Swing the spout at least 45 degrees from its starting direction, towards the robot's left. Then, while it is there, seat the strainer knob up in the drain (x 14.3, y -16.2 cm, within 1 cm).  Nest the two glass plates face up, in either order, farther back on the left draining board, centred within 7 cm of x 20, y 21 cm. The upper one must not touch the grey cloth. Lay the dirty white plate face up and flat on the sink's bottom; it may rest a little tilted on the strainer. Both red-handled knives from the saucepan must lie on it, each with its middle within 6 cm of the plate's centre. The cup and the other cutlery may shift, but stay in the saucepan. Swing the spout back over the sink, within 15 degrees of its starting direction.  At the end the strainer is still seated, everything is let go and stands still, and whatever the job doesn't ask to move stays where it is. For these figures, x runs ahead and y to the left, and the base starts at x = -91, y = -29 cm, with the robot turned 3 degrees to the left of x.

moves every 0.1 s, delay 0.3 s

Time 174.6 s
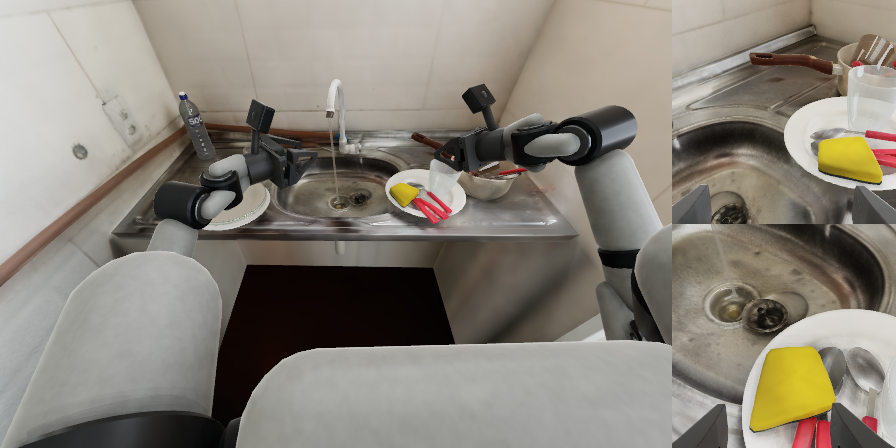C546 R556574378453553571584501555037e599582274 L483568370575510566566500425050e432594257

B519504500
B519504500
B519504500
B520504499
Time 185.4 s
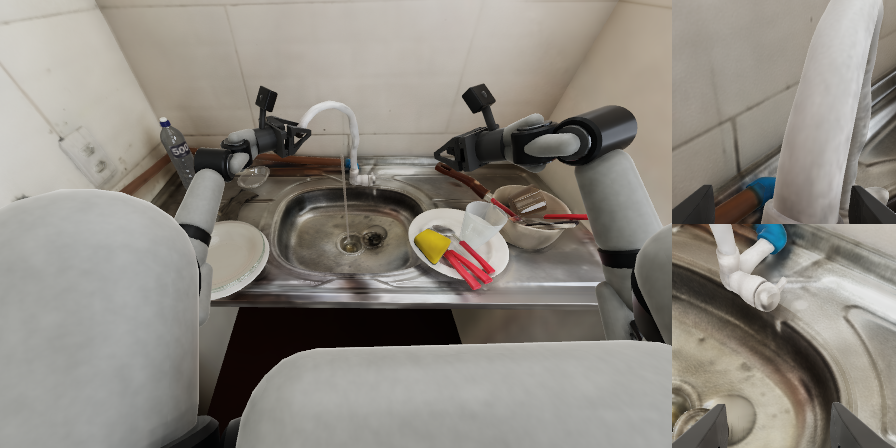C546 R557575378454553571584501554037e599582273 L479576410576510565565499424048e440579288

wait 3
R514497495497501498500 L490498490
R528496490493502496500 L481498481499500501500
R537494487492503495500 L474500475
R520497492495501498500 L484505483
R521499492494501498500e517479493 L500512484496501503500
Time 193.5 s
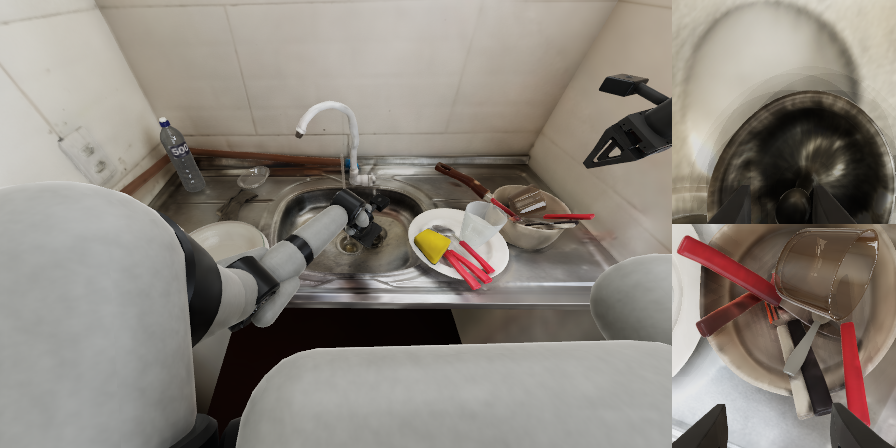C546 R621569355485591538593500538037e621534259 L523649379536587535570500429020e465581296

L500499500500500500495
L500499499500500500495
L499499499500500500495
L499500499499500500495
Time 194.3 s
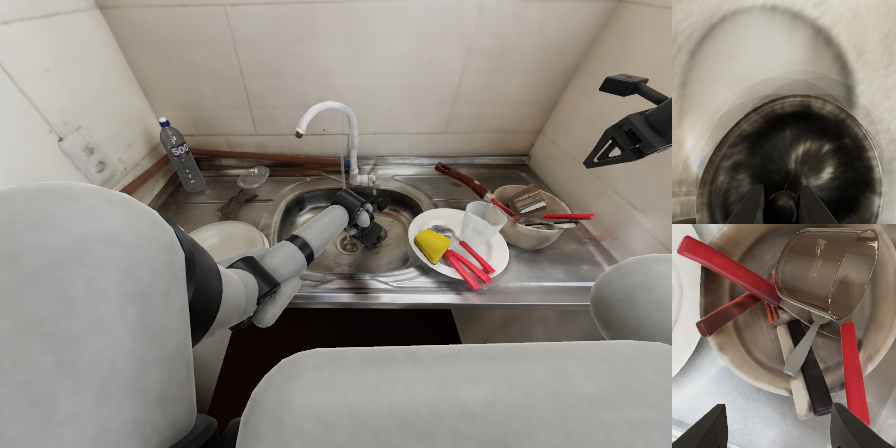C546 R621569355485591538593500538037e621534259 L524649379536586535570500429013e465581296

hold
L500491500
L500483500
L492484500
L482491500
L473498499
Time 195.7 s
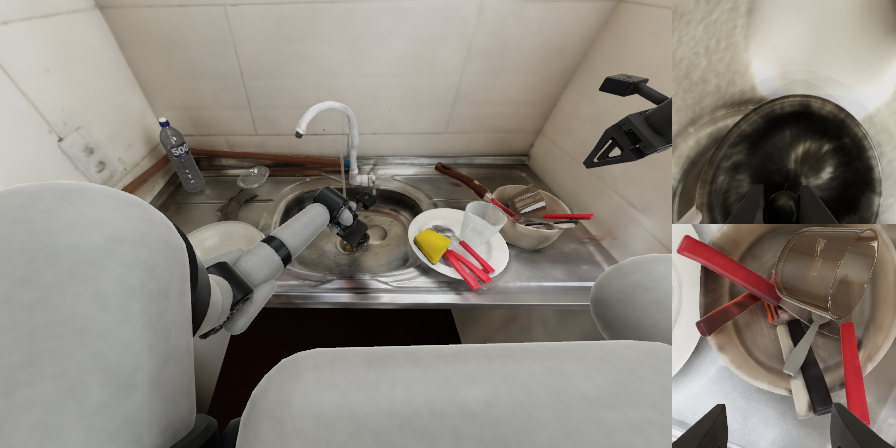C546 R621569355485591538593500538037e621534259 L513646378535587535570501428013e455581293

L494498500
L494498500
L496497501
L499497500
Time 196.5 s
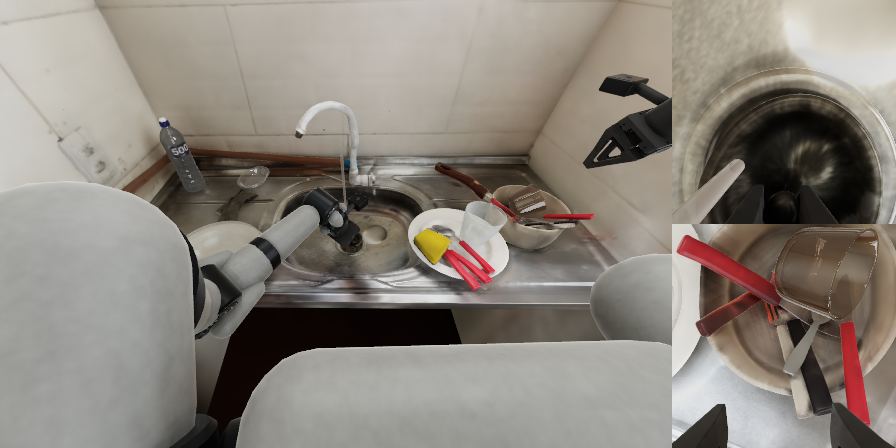C546 R621569355485591538593500538037e621534259 L508647377535587535570501428013e452580292

L501498500
L500498500
hold
hold
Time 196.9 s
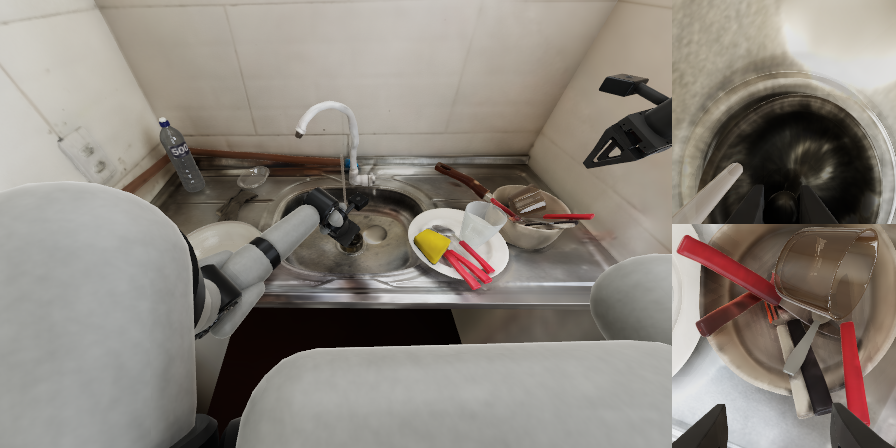C546 R621569355485591538593500538037e621534259 L508647377535587535570500428013e452580292

L501498500
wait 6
L501502500
L502505500
L501506500
L500507499
L499507500
L499507500
L499506500
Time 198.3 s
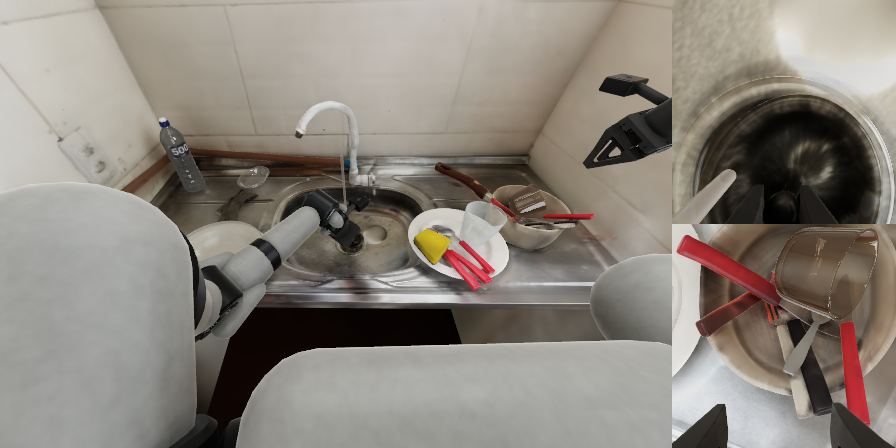C546 R621569355485591538593500538037e621534259 L509648377537586535570499428013e452581292

L499504500
L499503500500500501516
L499502500500500501516
L499501500500500501511
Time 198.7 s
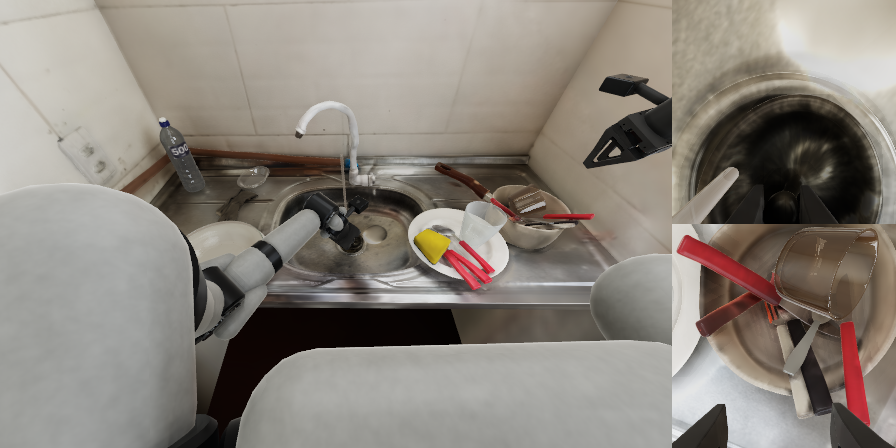C546 R621569355485591538593500538037e621534259 L509650377537586535570499428013e453581292

hold
hold
hold
hold
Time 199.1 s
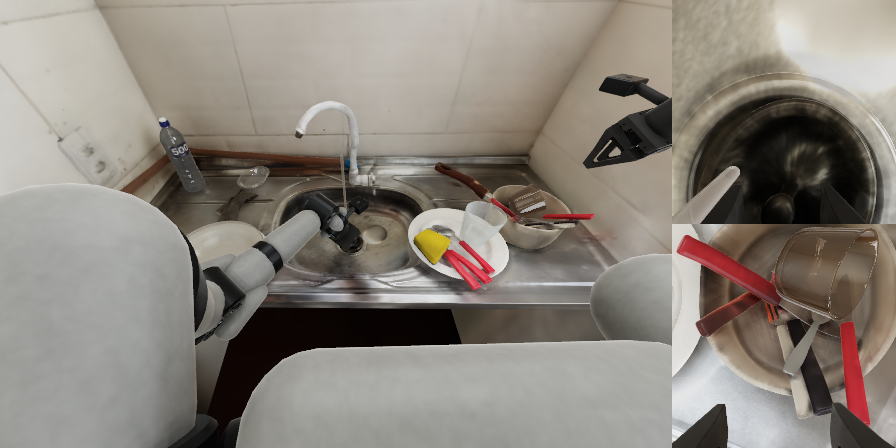C546 R621569355485591538593500538037e621534259 L509650377537586535570500428027e453581292

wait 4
L499487500
L499475500
L490466504503494497500
L478464509506488495500
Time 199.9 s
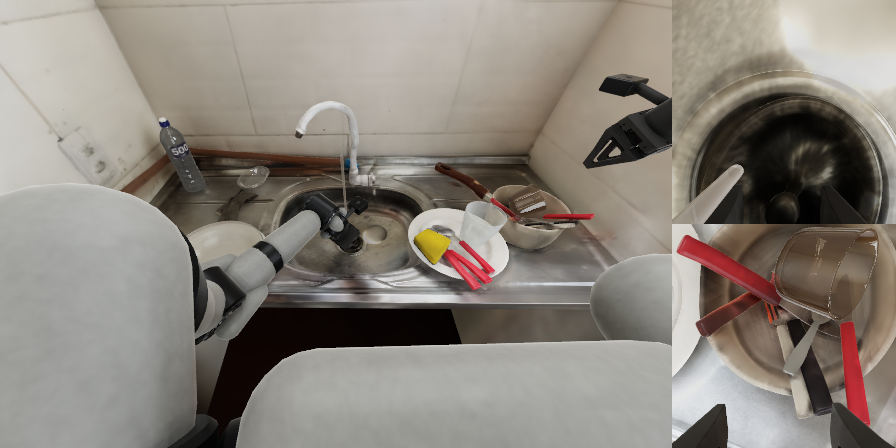C546 R621569355485591538593500538037e621534259 L509650377536587535570500429028e452582291

L468469510507483495500
L468477503506483495500
L471477502506483494500
L470473505507483494500
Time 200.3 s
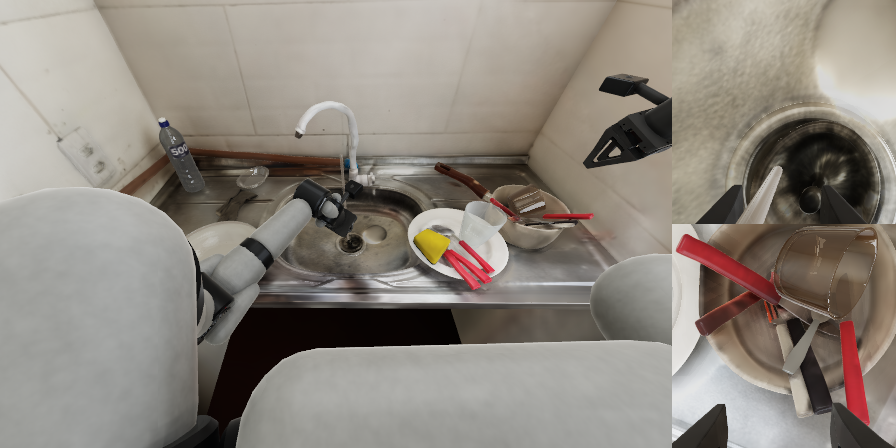C546 R621569355485591538593500538037e621534259 L505637381537582545577500436028e449583289

L471473505507484494500
L473473504507484494500
L474474501507488495500e510517482
L476475499508492496500e506514482
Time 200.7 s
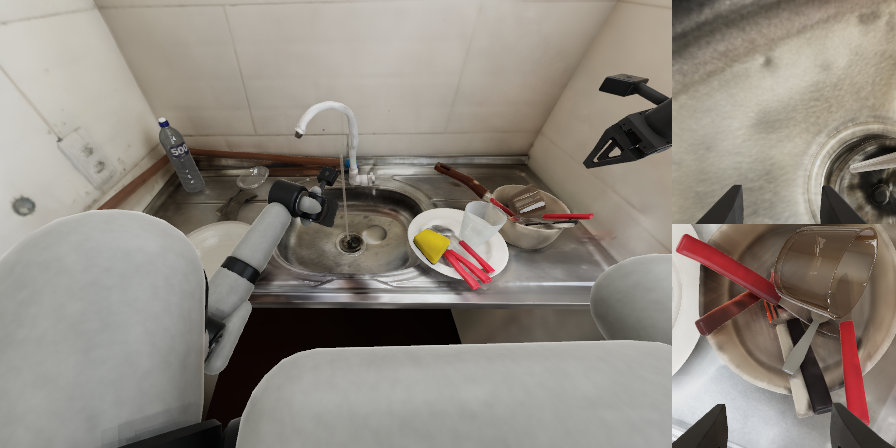C546 R621569355485591538593500538037e621534259 L492626384530573561590498457028e447591280

L475479493509499500500
L474481489510505503500
L469483485511510506500
L469486482511512508500
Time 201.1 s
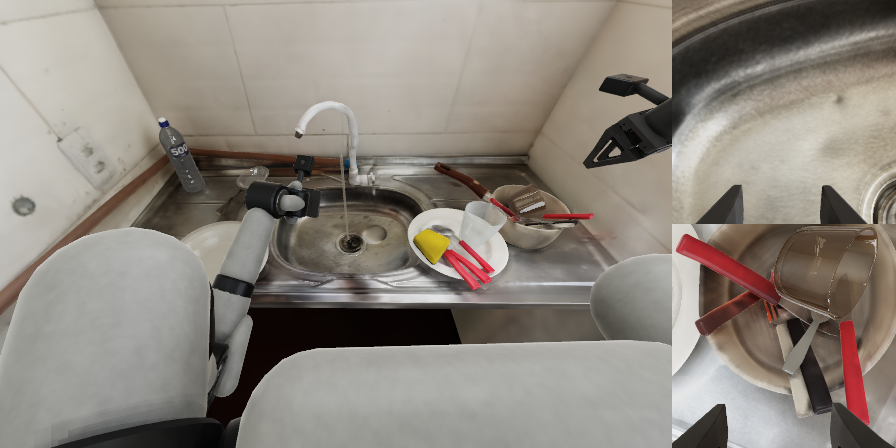C546 R621569355485591538593500538037e621534259 L481616385525564573595497470028e447596273

L471489479510514509500
L472489479510514510500
L472488479511515510500
L474489479511515509500
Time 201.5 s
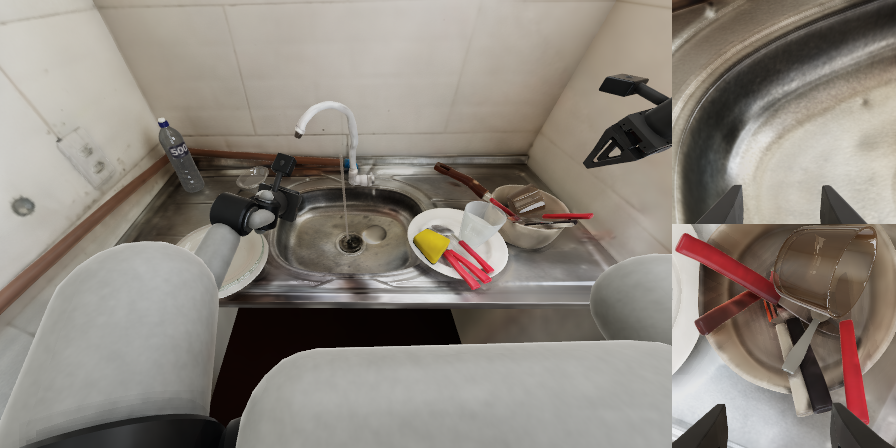C546 R621569355485591538593500538037e621534259 L470609379531553579591509458028e434593262

L474491478510515509500
L477491477510515509500
L478491478510515509500
L477493478509515508500
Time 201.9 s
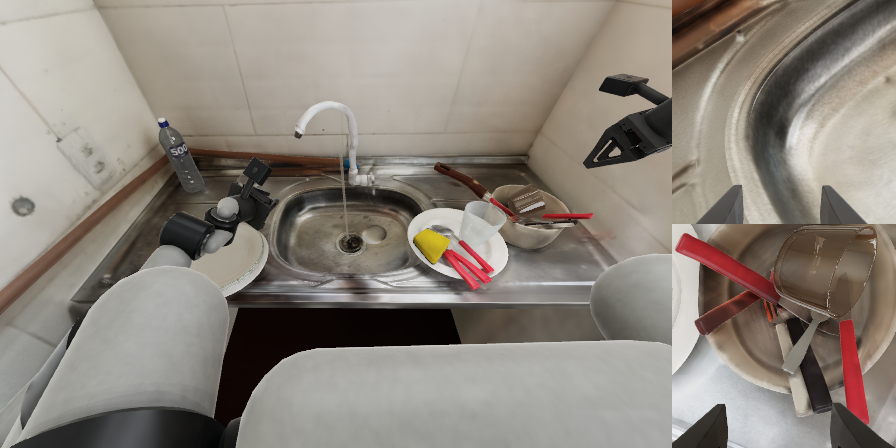C546 R621569355485591538593500538037e621534259 L456602372542543580577531444028e421586247

L474493479509514508500
L474492480509514508500
L475491480510514508500
L473490480510513508500
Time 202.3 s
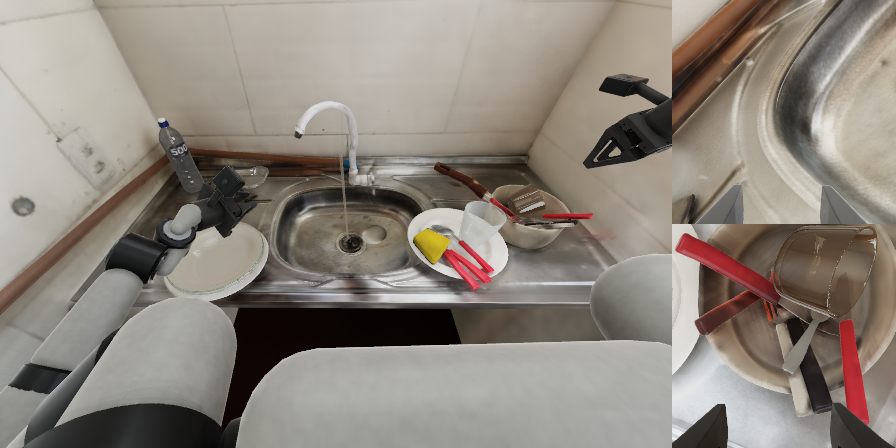C546 R621569355485591538593500538037e621534259 L447597364552536577562547437028e417583237

L475493476509511510500
L477496473508508512500
L488499482505504508500
L490504480503501508500
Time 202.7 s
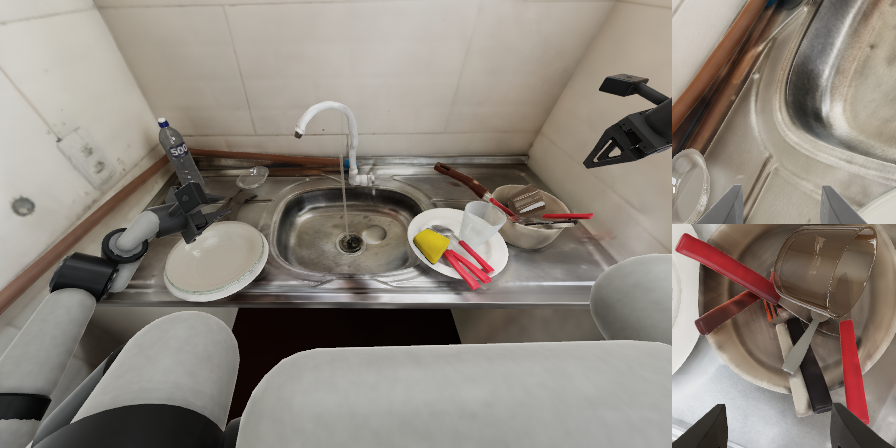C546 R621569355485591538593500538037e621534259 L437593356562532571542563435028e418582232

L489504472505501512500
L489504473505501510500
L493507473504501510500
L490506470504500513500
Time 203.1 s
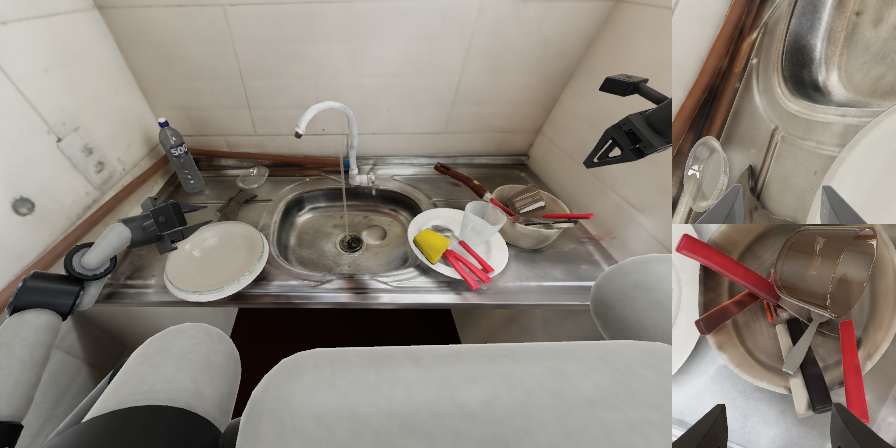C546 R621569355485591538593500538037e621534259 L429593347560536571529574439028e420583227

L491504471504500512500e524515482
L493507471504500511500e528519485
L490504470506499512500
L490498474506499511500
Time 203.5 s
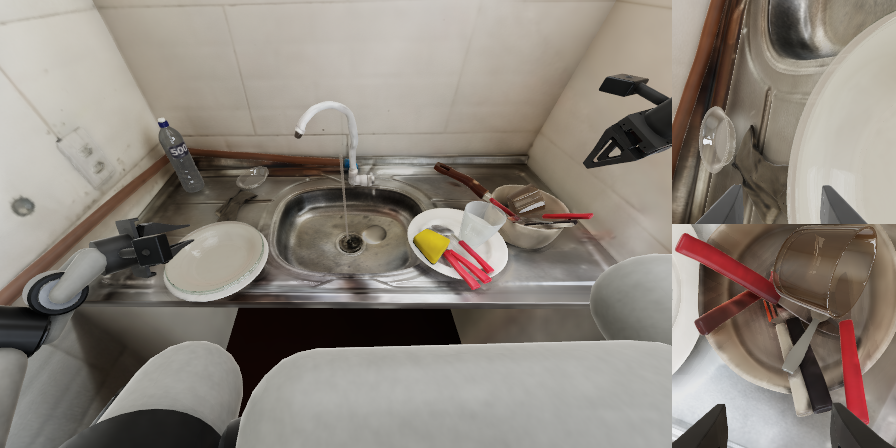C546 R621569355485591538593500538037e621534259 L424596334553543573513581443028e426586217

L491506473504500511500e524512491
L490507471505500513500e528515495
L489505475505499511500
L492509482503499508500
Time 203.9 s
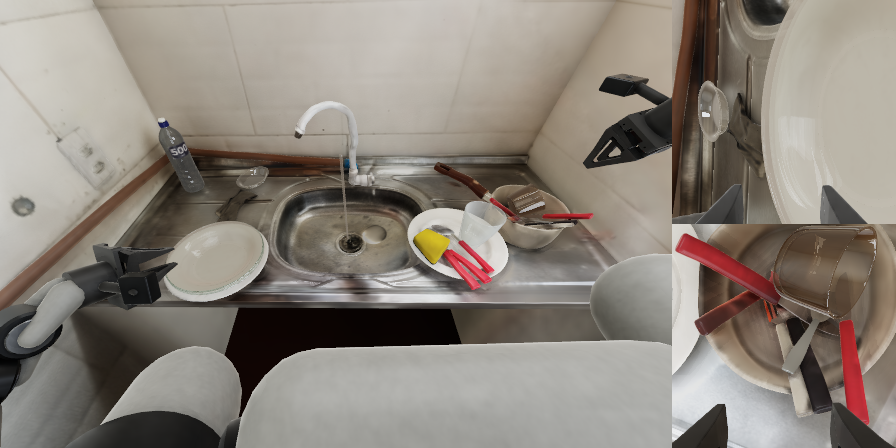C546 R621569355485591538593500538037e621534259 L420599322545546576499586448028e436591212

L494516486501499507500e518511504
L495516487501499505500e520513507
L495511491501499504500
L497506495501500504500
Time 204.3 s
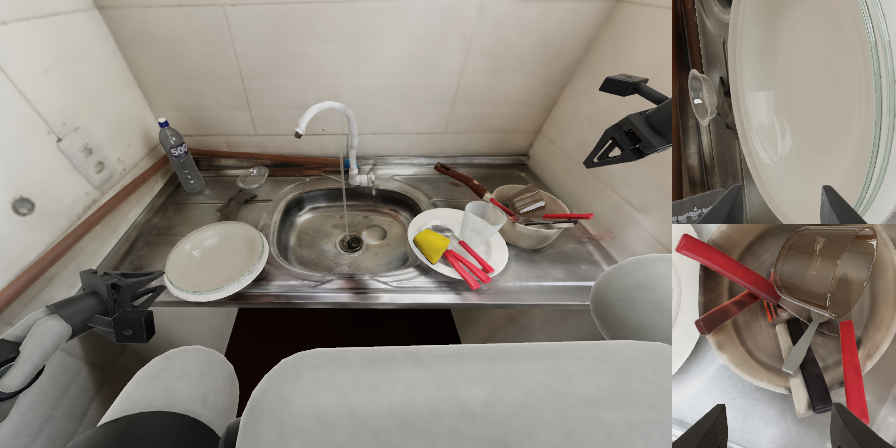C546 R621569355485591538593500538037e621534259 L417604314539550578488586451028e443595210

L499502497
L501500503e508507512
L502500507e508508515
L502500509
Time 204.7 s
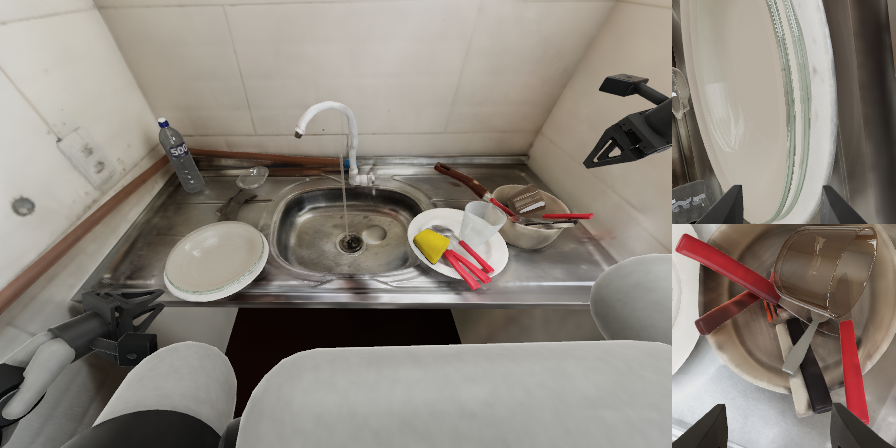C546 R621569355485591538593500538037e621534259 L415610310535553577484585450028e448599212

L503499508502501501500
L503501507
L503500507
L502498506
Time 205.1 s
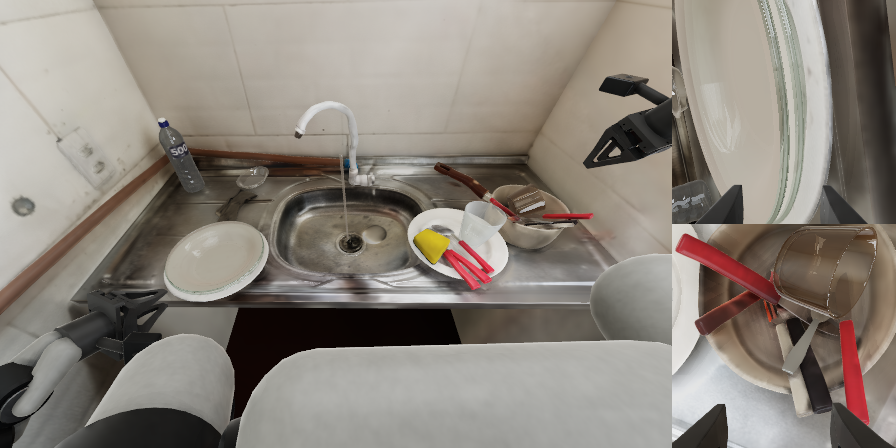C546 R621569355485591538593500538037e621534259 L416612311534552578483585450028e451601215

L501497504
L501496503
L501496503
L501495503
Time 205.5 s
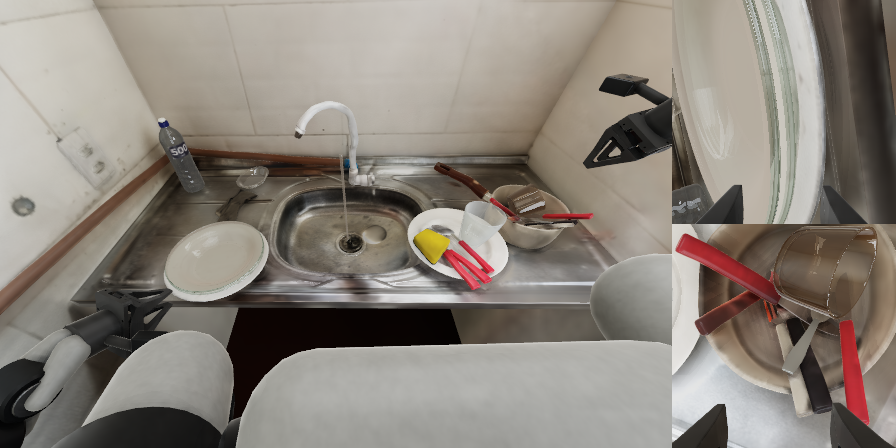C546 R621569355485591538593500538037e621534259 L416613312534553578482585450028e452602216

L501495503
L501496502
L501496501
L501497501
L500497500
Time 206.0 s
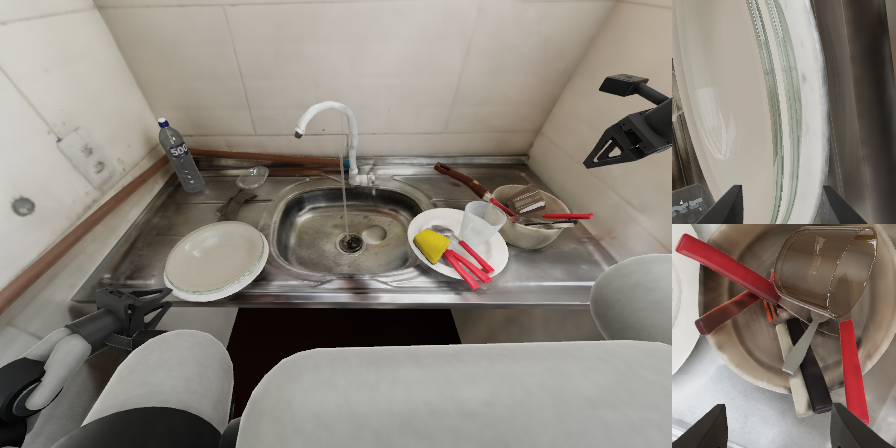C546 R621569355485591538593500538037e621534259 L416613313534553578482585450028e452603217

L500497500
L500498500
hold
hold
L500498500
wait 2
L500503508500499499500
L499508516501499498500
L500508516
L501504510
L503502507
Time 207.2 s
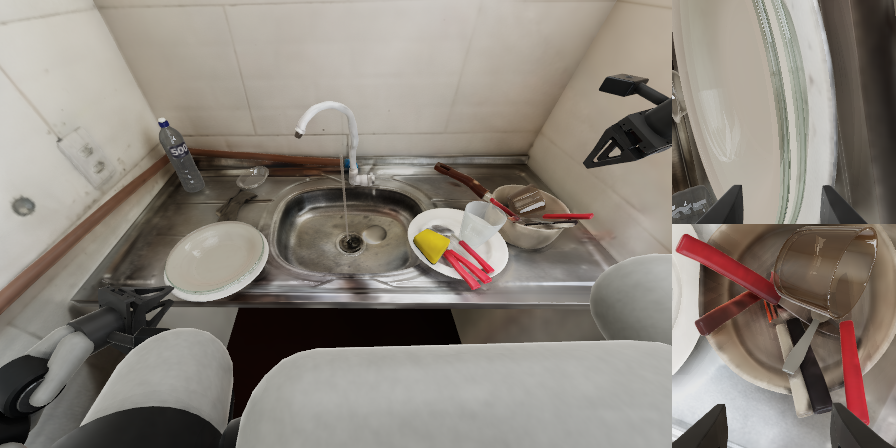C546 R621569355485591538593500538037e621534259 L417614315535552578482586451028e452603218

L504503508
L504503508
L504503509
L503503508
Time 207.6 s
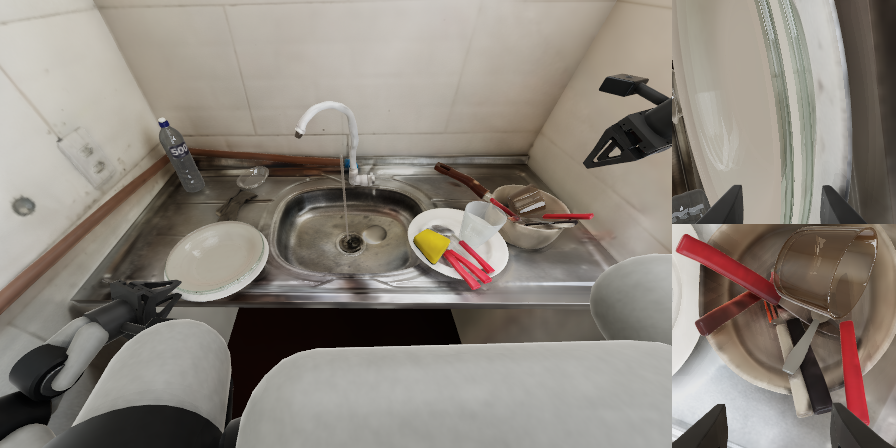C546 R621569355485591538593500538037e621534259 L417616319535551579484586452028e453605223

L503502508
L502500505503500499500e501499501
L501498503506500498500e501499501
L501498501508501498488
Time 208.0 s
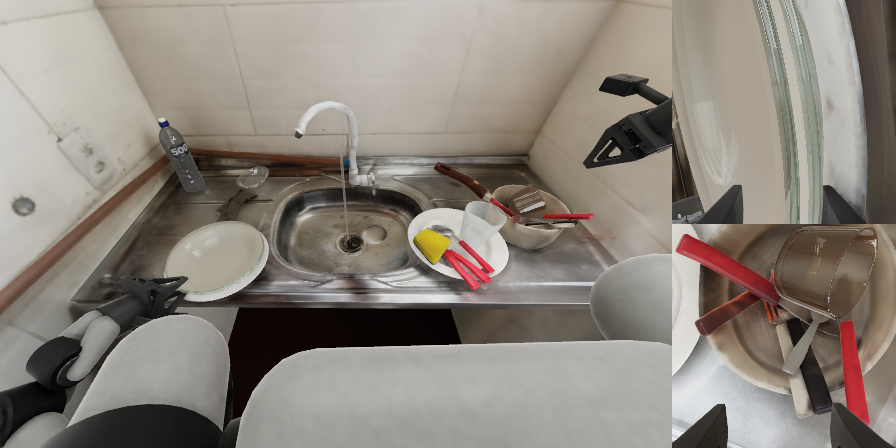C546 R621569355485591538593500538037e621534259 L419618322535551579484586452028e454606225

L502497501508501498487
L501495503508500498493
L500493504509500498500
L500493504506500499486e498498501
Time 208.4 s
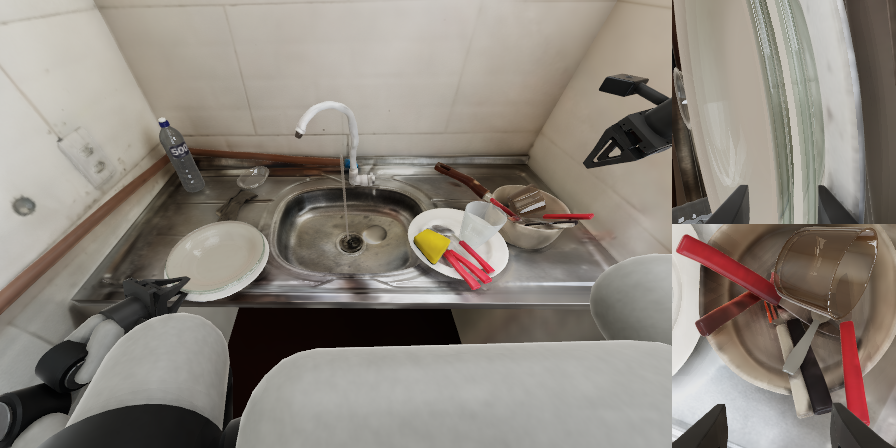C546 R621569355485591538593500538037e621534259 L419619323536545582485590458019e455606227

L500493504503500499485e495497496
L500493502501500500490
L500494502501500499490
L500494502501500499490
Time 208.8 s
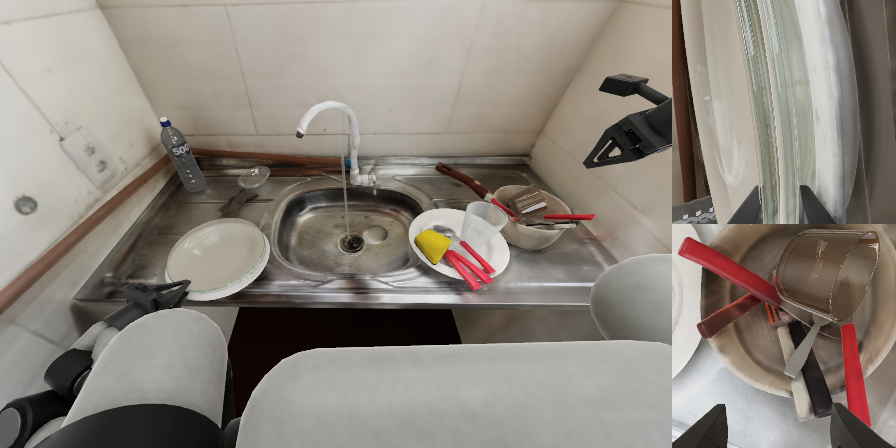C546 R621569355485591538593500538037e621534259 L419619323537538585486593465012e456607229

L500488502
L500483501
L500479500
L500478499502501500490
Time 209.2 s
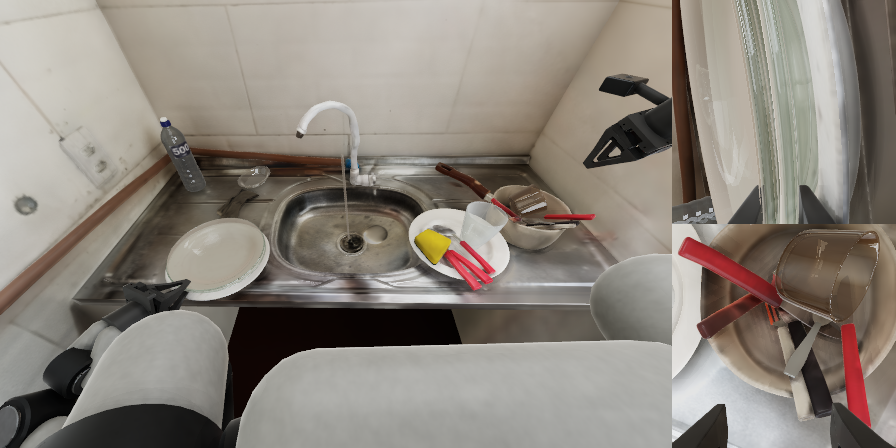C546 R621569355485591538593500538037e621534259 L419618323537538585486593465012e455607228

L500472500504501499490e488491485
L499467501505500499490e488491486
L501461501506500498490
L502460502507500498490
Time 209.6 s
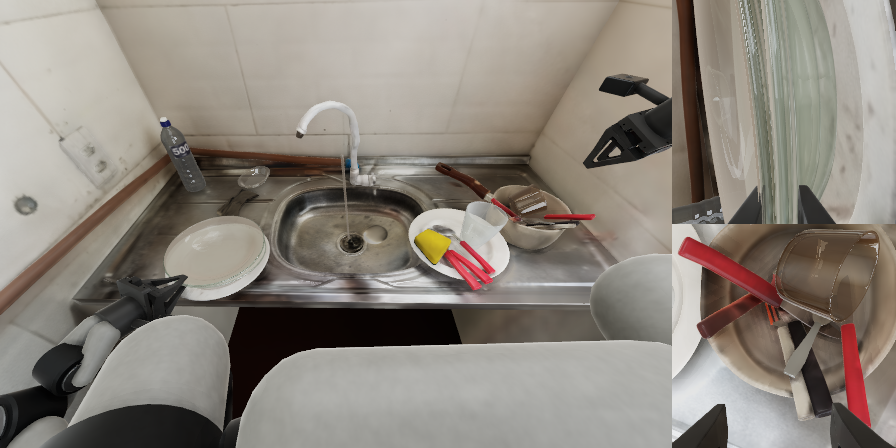C546 R621569355485591538593500538037e621534259 L419614323537538585486592464011e453605224

L501474501505501499490
L500487501
L500493500
L499493500
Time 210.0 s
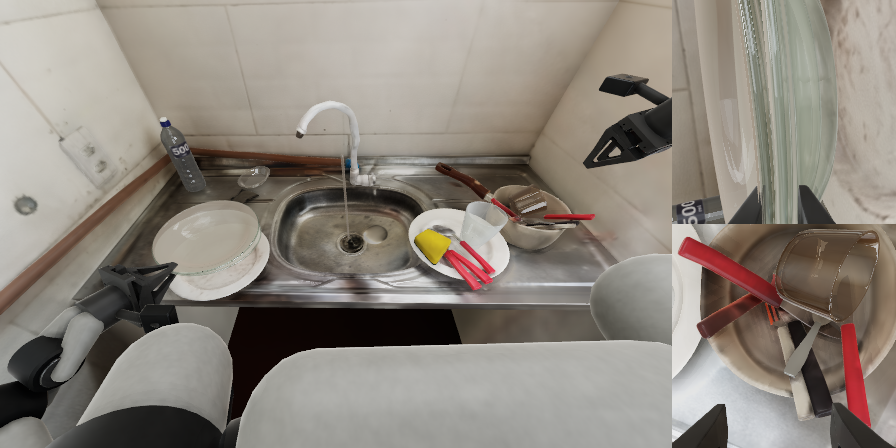C546 R621569355485591538593500538037e621534259 L419603323538533586488594469011e450603220

L499493500
L499493500
L500493501
L500494501
L500495501
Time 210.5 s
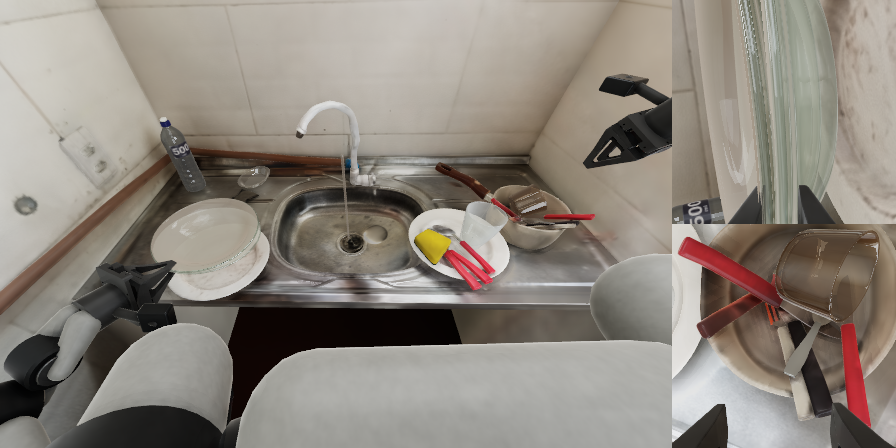C546 R621569355485591538593500538037e621534259 L419602323538533587488594470011e449603220

L500495501
L500496501
L500496501
L500496500
L500497500
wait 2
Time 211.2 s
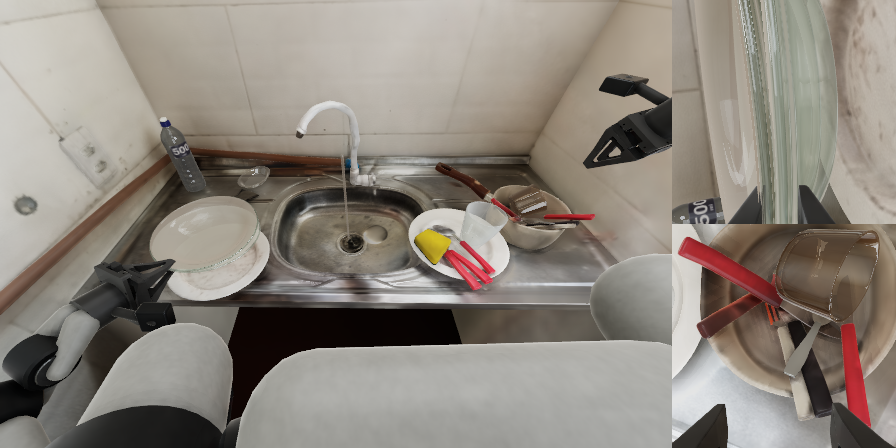C546 R621569355485591538593500538037e621534259 L419601323538532587488595471011e449603220

hold
L498499515499495500490
L495499530498490500490
L494499537498488500490
L496499536498489501490
L494500536498489501490
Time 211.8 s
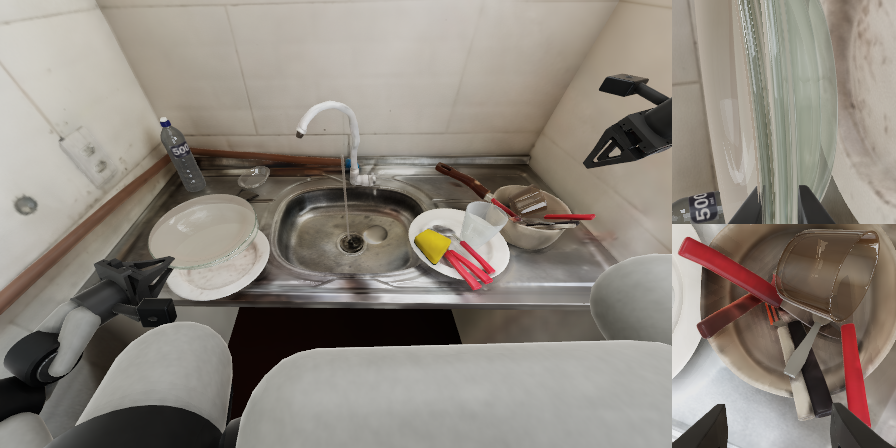C546 R621569355485591538593500538037e621534259 L417600329532532589490595469011e451604224

L494500536498489501490
L495498536498489500490
L496497537498488500490
L495496536499489501490
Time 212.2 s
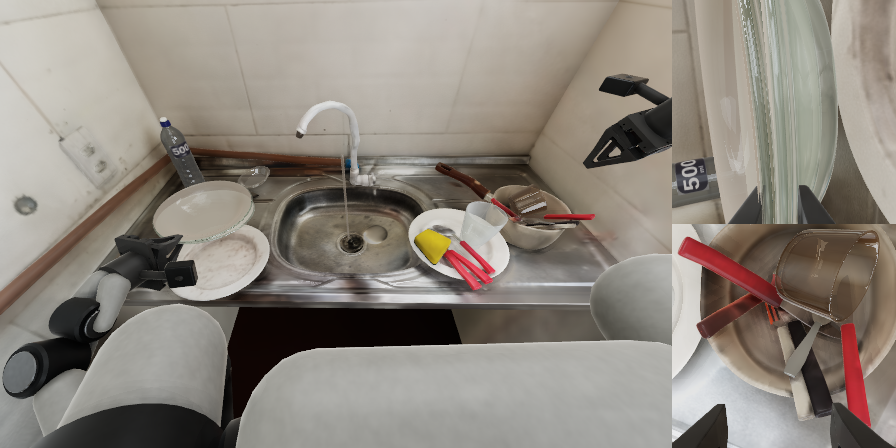C546 R621569355485591538593500538037e621534259 L415601341520534592494594466011e455607233

L496499536499490501490e506500523
L496500537499490501490e504498523
L496501530499492501490
L496508526500494500490
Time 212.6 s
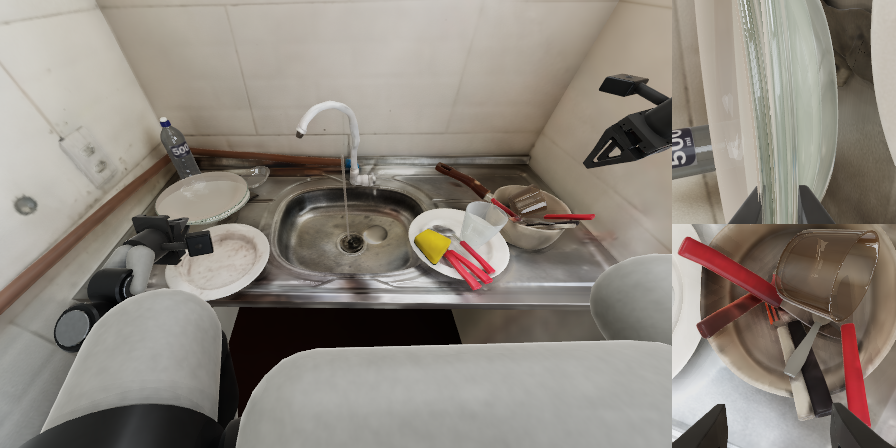C546 R621569355485591538593500538037e621534259 L413602355505537593499593463011e459609243

L497513524500496500490
L497514519499497501490
L499510514
L500506513
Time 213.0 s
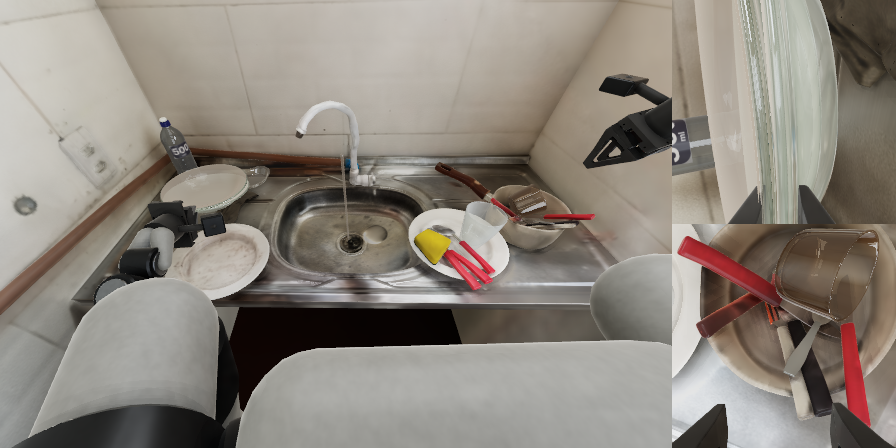C546 R621569355485591538593500538037e621534259 L411605366497537593503593463011e460609250

L499506511
L499506509
L500503507
L500501505
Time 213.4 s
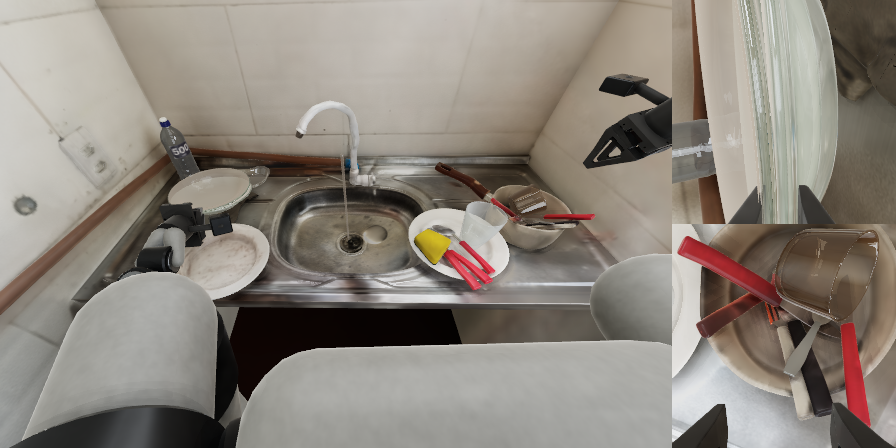C546 R621569355485591538593500538037e621534259 L411611371495538593504593462011e460608254

L500501504
L500501503
L500502502
L500504502
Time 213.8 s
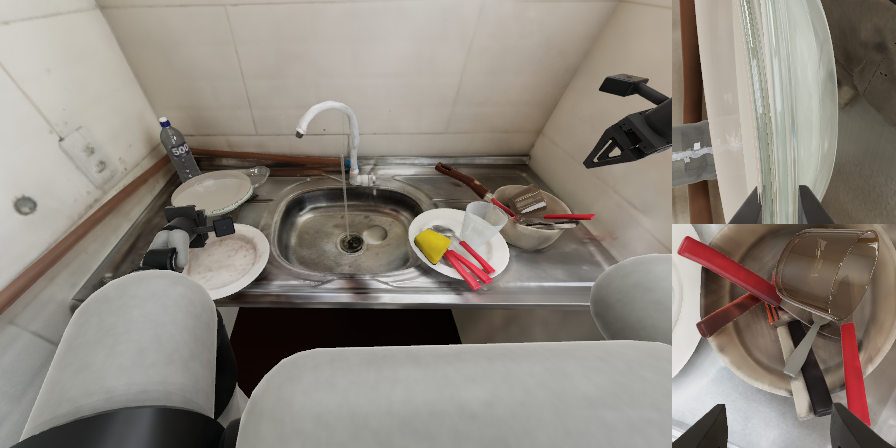C546 R621569355485591538593500538037e621534259 L411614373495538593504593463011e460608255

L500503502
L500502502499500501532
L500501501498500501532
L501503500497500501526
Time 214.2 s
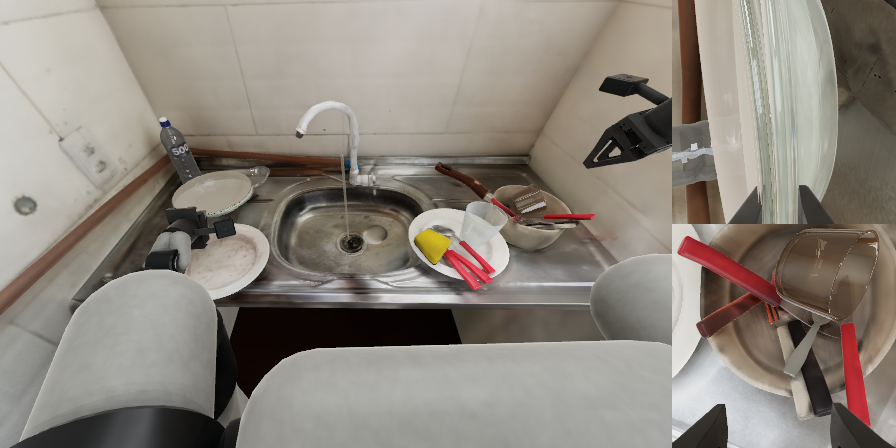C546 R621569355485591538593500538037e621534259 L411616373495537593504593464011e459608255

L501510497495500501506
L500511497495499501500
L500509497496499501500
L501507498e497499496
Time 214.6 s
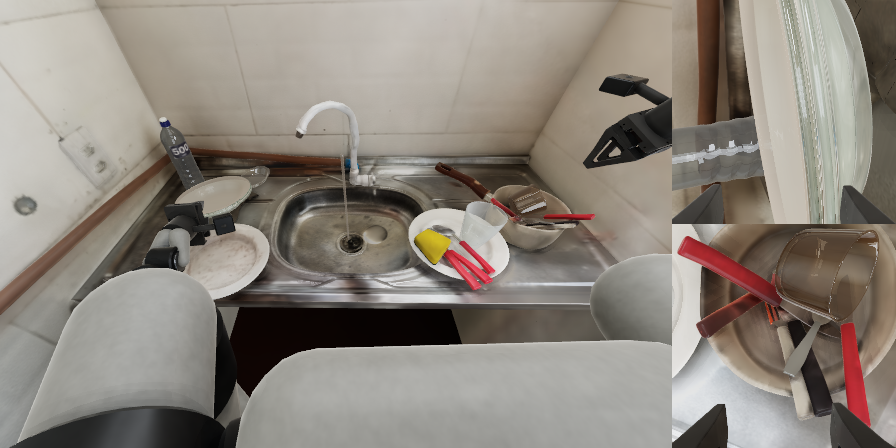C546 R621569355485591538593500538037e621534259 L411613375496534594504594466042e459607256

L500504498
L500503498
hold
hold
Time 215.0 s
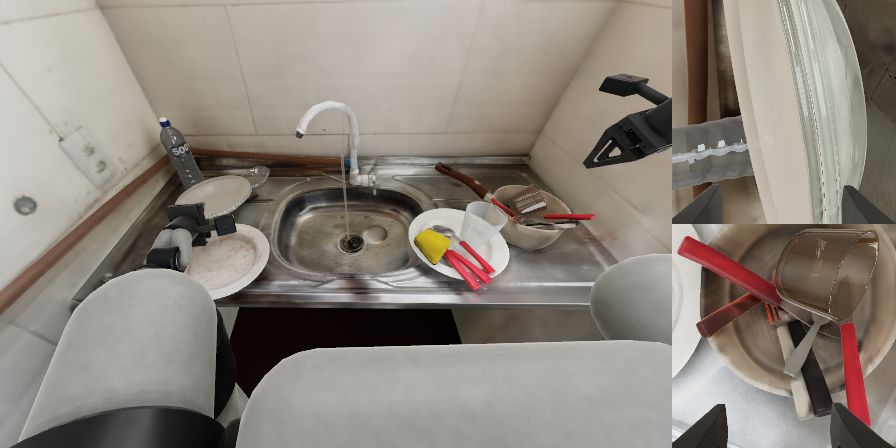C546 R621569355485591538593500538037e621534259 L411615374495537593503593464042e459608255

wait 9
L500495493
L501492485
L501486475
L501482470
